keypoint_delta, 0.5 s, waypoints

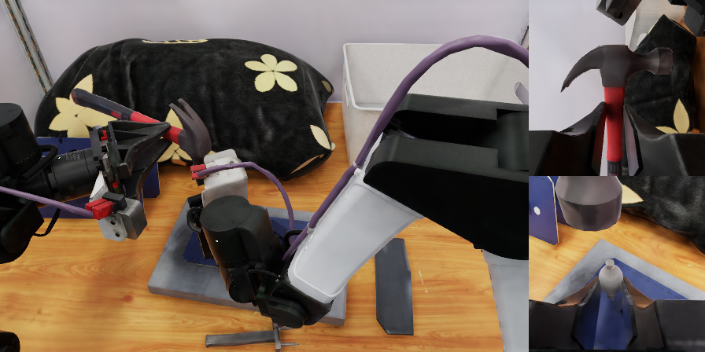R -89 467 432, -37 15 92, 92 -4 38, 24. L -147 327 449, 91 2 41, -1 100 -4, 22. Camera 549, -1 67 75, 100 2 0

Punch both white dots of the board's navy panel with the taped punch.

R497487500521491509477494491 L501493502501476502500521500
